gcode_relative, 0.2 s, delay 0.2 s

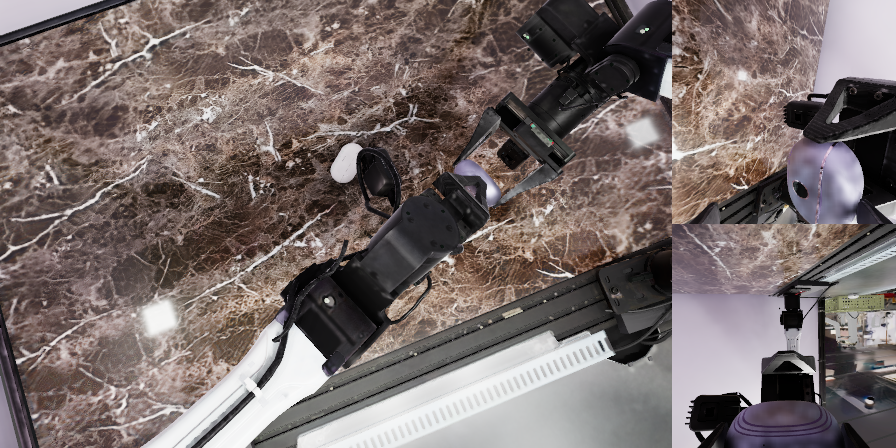R 210 -133 191, -33 88 -34, -94 -34 3, 65. L 194 -92 191, 29 -78 -56, 18 -53 83, 79. Camera 126 91 766, 17 -7 -98, -37 -93 0

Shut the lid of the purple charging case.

T1 G91 G1 X-0.2 Y0.6 Z0.2 A0.0 B0.0 C0.0 S60.1
T2 G91 G1 X1.3 Y-3.6 Z1.2 A-4.3 B-2.8 C6.4 S78.5
